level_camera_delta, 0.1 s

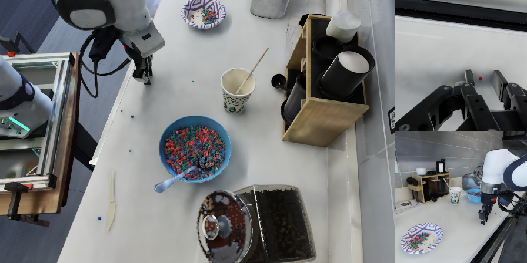R -159 639 501, 0 100 -1, 11 1 99, 30. Camera 651, -1 90 45, 100 1 0

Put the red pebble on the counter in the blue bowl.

R500500500500500500496
